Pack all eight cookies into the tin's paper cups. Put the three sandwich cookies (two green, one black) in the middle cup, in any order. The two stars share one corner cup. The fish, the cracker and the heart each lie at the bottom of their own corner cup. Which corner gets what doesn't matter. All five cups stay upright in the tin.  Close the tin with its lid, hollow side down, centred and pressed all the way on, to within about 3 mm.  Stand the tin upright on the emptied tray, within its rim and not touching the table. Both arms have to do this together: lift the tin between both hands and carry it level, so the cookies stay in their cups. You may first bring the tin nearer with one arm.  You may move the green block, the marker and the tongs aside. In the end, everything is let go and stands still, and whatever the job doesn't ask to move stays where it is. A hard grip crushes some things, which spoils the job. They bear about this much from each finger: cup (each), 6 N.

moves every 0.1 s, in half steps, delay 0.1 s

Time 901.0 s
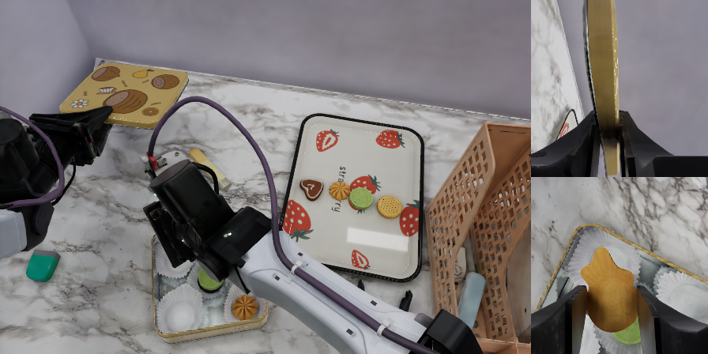C557 R467666325451572550579511561041 L433642373517520597502402520012

R457510501503492504490
R462500502505494505490
R464494505506494507490
R466496505506494507490
R467498507505494505490
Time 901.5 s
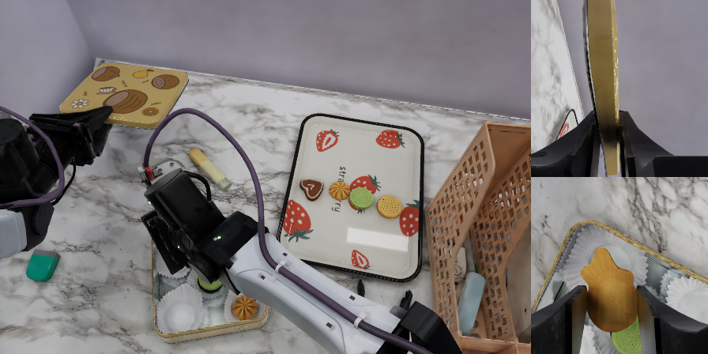C557 R465673324453575547578510561041 L433642373517520597502402520012

R467500507505494505490
R467498507505494505490
R468496504506494507490
R468488504506496507490
R468484504506496509490
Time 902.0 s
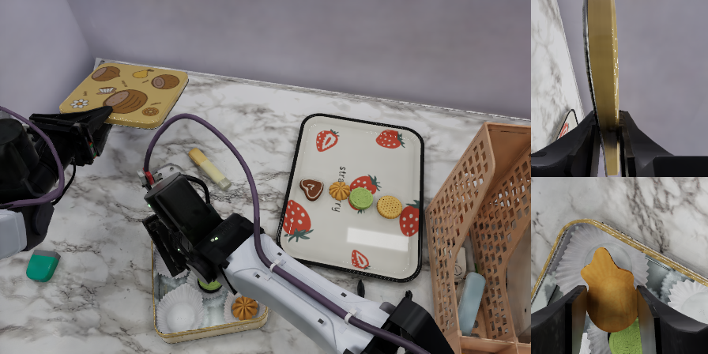C557 R465676324454576546578510561041 L433642373517520597502402520012

R468482504506496509490
R468482504506496509490
R468482504506496509490
R468482504506496509490
R470482504506496509490
R476484505506496507490
R485488505505498505490
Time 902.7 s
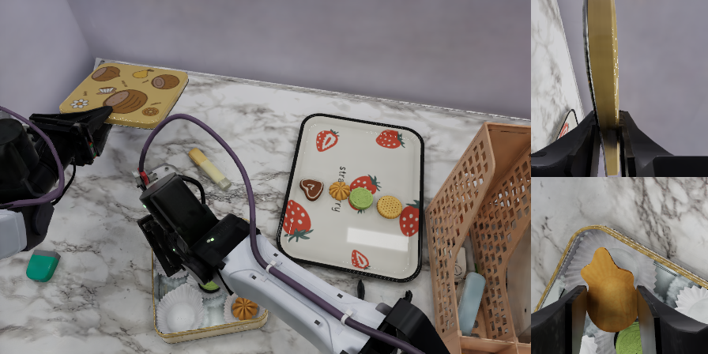C557 R463676324452575546577511563041 L433642373517520597502402520012

R493492507
R499498504
hold
hold
hold
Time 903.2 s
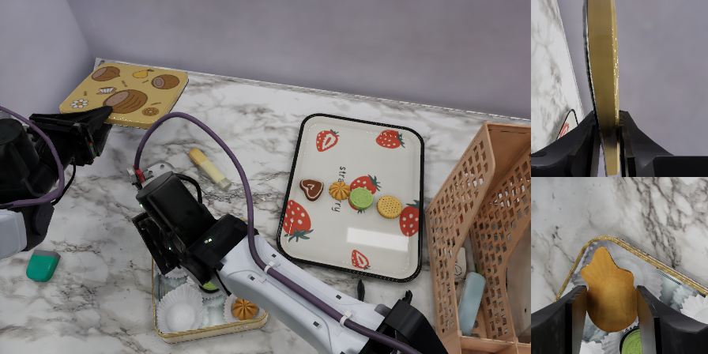C557 R461674325450573547577511563041 L433642373517520597502402520012

R502502502
hold
hold
hold
hold
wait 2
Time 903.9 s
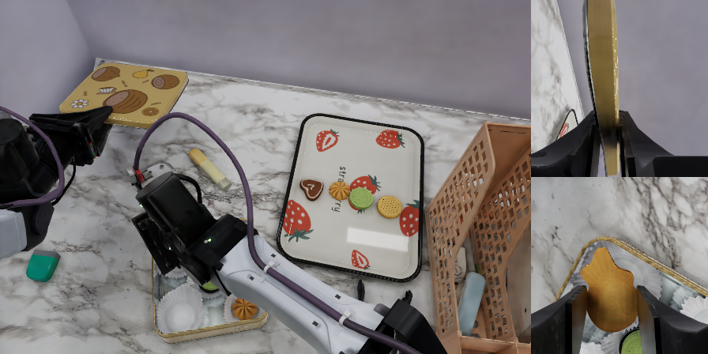C557 R461674325450573547576511564041 L433642373517520597502402520012

hold
R504504497
R504504497
R502516500498500498490
R500530502495502497490
R500538502495502495490
R501542504495502495490
R502532502495502497490
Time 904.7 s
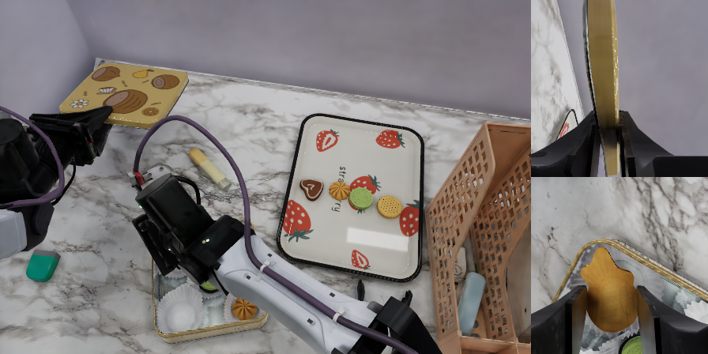C557 R460678325451574546577511563041 L433642373517520597502402520012

R500518502
R500504502500502500514
R499498504500502500507
R498498502500502500505
hold
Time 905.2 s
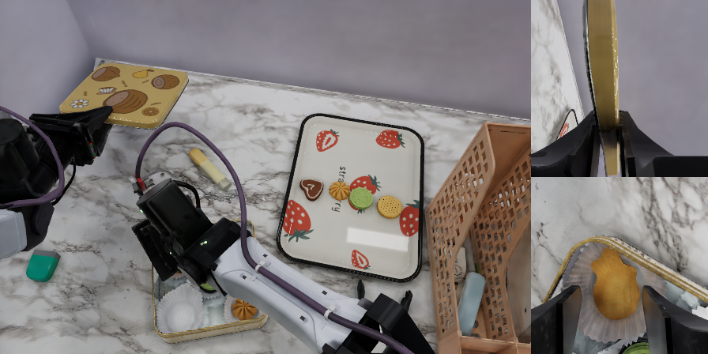C557 R460681325452575545577510563049 L433642373517520597502402520012

R504504499
R504504499
R504504499
R504474499503502504513
R504442499506502507513
R522406506511504512510
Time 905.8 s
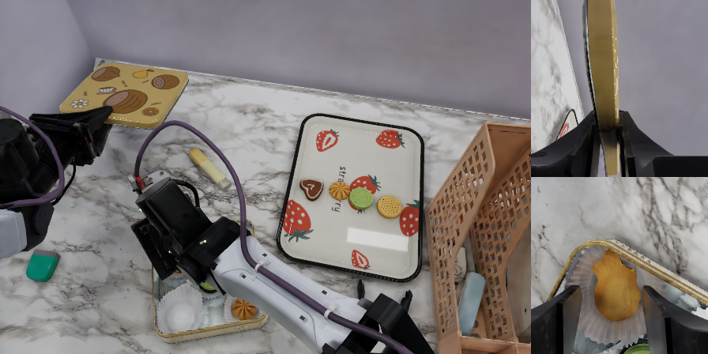C557 R460681325452575545577510563055 L433642373517520597502402520012

R541370512513508516500
R568374523513506512500
R582390534514504509500
R601432543511502502500
R581474526
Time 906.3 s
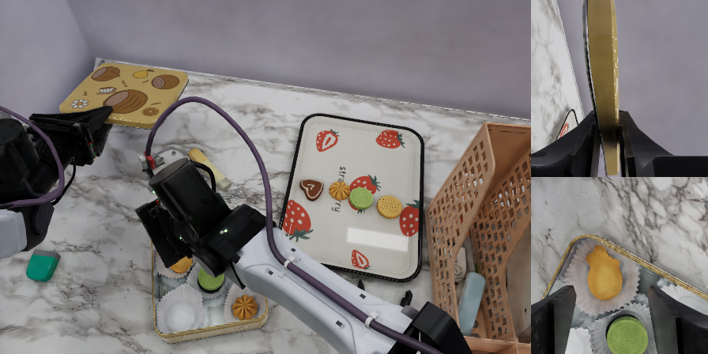C557 R468667328451571551578510561060 L433642373517520597502402520012

R571490520504496497500
R571484518504492497500
R579474519506490499500
R561458518509492502500
R570452524511494504500
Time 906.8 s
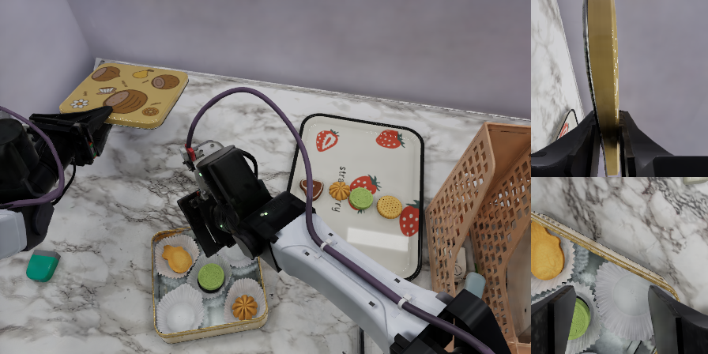C557 R483671333456575549579507561060 L433642373517520597502402520012

R570454524511494504500
R580464523511492502500
R558466517509492502500
R564466524511494504500
R566464523511494504500
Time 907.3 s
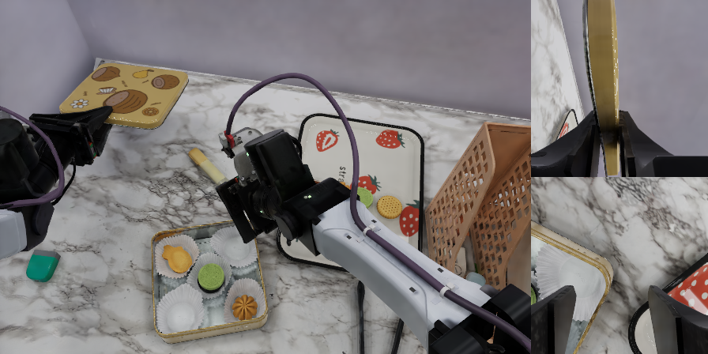C557 R497670338458575550580504560060 L433642373517520597502402520012

R578466523513492503500
R559462519513492503500
R566460523513494503500
R566462525515494503500
R575466526513492503500
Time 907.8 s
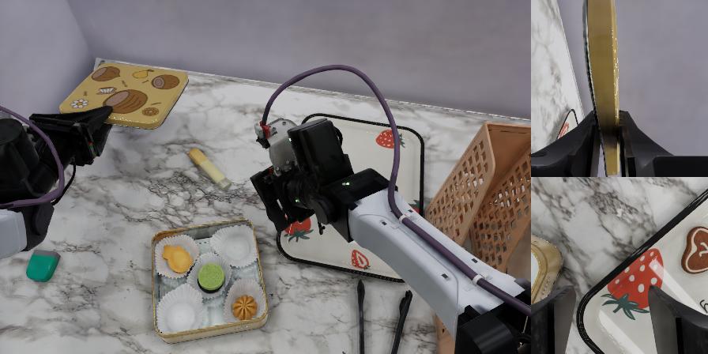C557 R510670343459575551580502560060 L433642373517520597502402520012

R557466517513492503500
R564468522513494503500
R565472519513494503500
R574476522513492502500
R557474517513492503500
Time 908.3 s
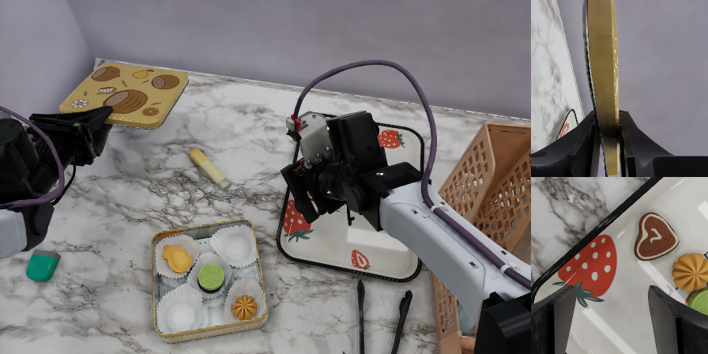C557 R523671348460575552579500561060 L433642373517520597502402520012

R563480520513494502500
R561490520511492502500
R563498520511492502500
R550500516509492502500
R548510517504496501500
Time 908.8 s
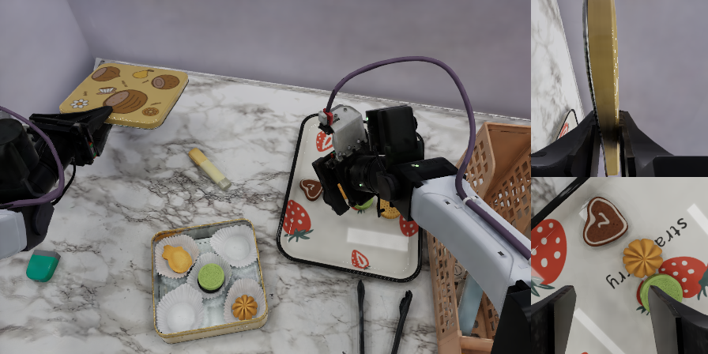C557 R537671353461574555580497560060 L433642373517520597502402520012

R539518510500498502500
R533524510498500502500
R527524511
R523516512501500504500
R523508514
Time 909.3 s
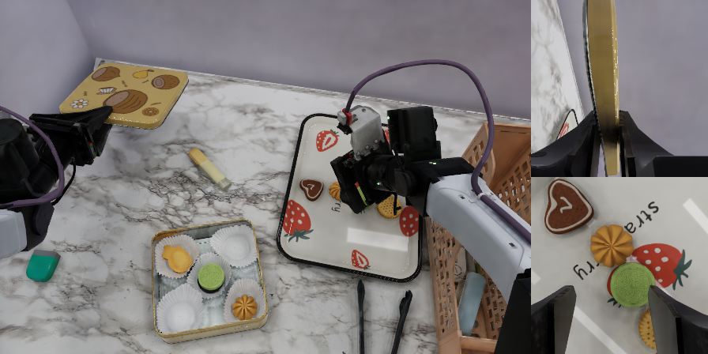C557 R544675354463575555581497559060 L433642373517520597502402520012

R519502514503500505500
R517500515505500505500
R515500515505500505500
R516498517505500503500
R511496516505500503500
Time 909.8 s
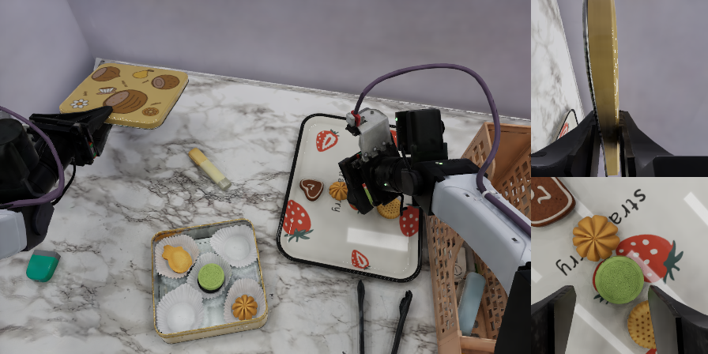C557 R548677355465576554582498557060 L433642373517520597502402520012

R507494513505498505500
R504492509505498505500
R504490509505498505500
R504492507505498503500
R502492508505498503500
R502492508505498503500
R499492506
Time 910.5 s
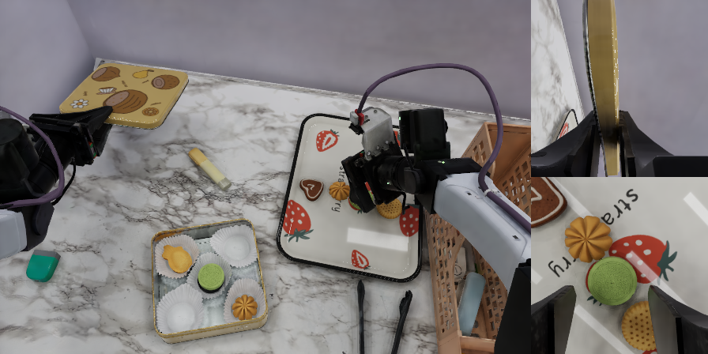C557 R549677356464576555583498556060 L433642373517520597502402520012

R499494504
R498496502
hold
hold
hold
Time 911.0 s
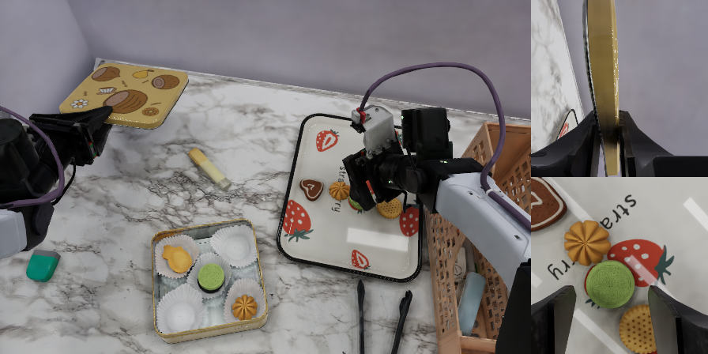C557 R549677357463574556582498557060 L433642373517520597502402520012

R500516500498500500500
R500528498496500499500
R500538498494500499500
R501538496492500500500
R501536496492500500500
R499530496494500499500
R500526498
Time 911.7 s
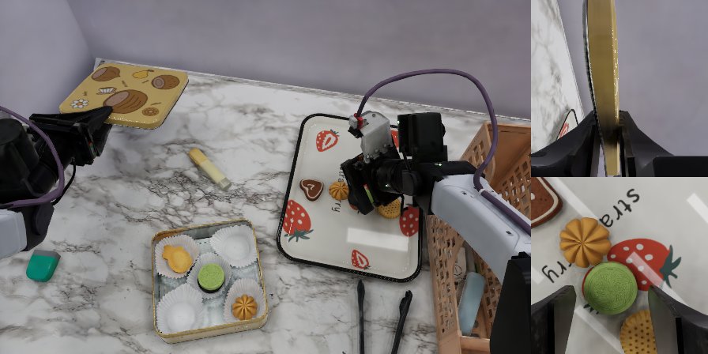C557 R549682357463576554582499557060 L433642373517520597502402520012

R500526498494500499500
R500526498
R500528498494500499500
R501524496494500499500
R501518496
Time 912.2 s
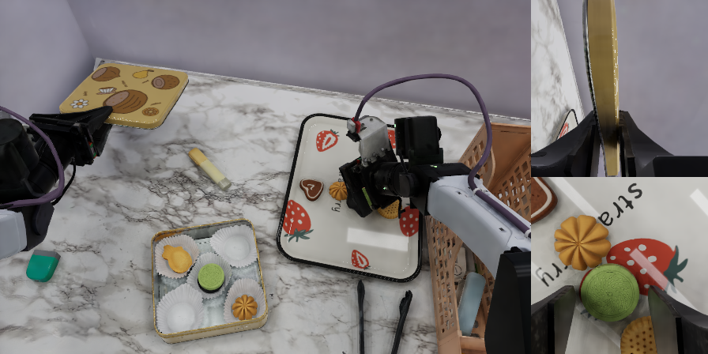C557 R549685357463577552582500557060 L433642373517520597502402520012

R500510498
R500508498
R500508498
R499508496
R501508496
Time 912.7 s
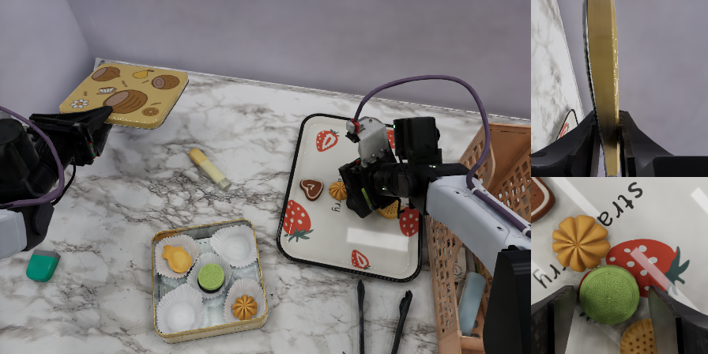C557 R549686357463577552582501557060 L433642373517520597502402520012

R501506496
R499504496
R499504496
R501504496
R501504496
R501504496
R501504496
R501506496
R501508496
R499508496498500500474
R499508496498500500474
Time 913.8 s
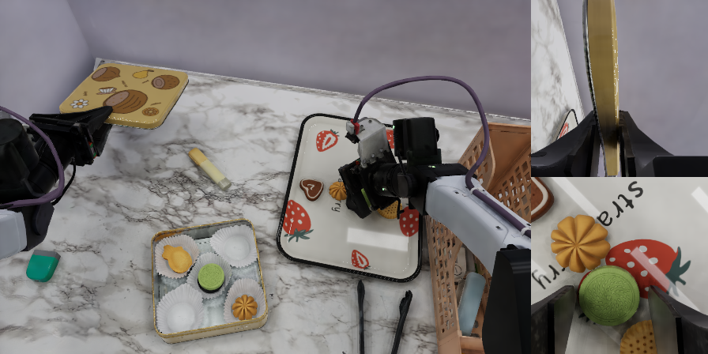C557 R549686357463577552582501557057 L433642373517520597502402520012

R499506496498500500481
R501508496498502498491
R501508496498502500491
R501508496498502500491
R501484496502502500490
R501462496506500501490
R501442494510502500490
R501420494515502501490
R480380482517514503490
R461342477519528504490
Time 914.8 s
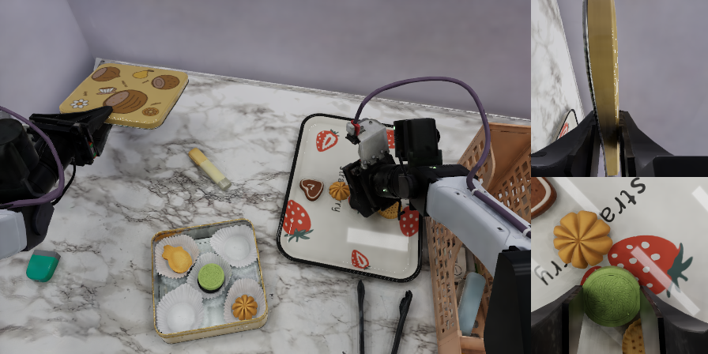C557 R549685356463577552582501557044 L433642373517520597502402520012

R464356483519526502490
R433366471515530505490
R417392454509534506490
R415428442501536506490
R414444438499534506490
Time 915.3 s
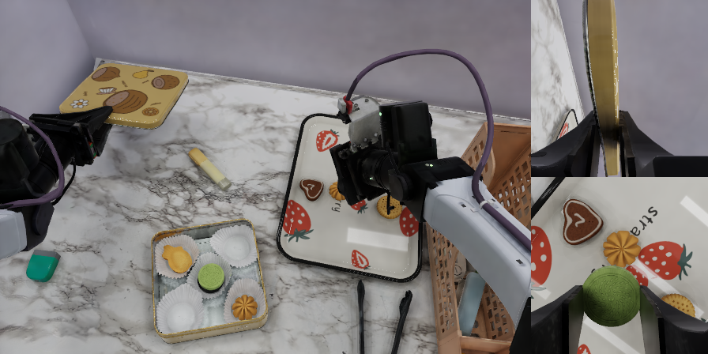C557 R538666352469573561588498547044 L433642373517520597502402520012

R424452446502532508490
R456460464501528506490
R458462464503528505490
R451460461505528505490
R434458454507528505490
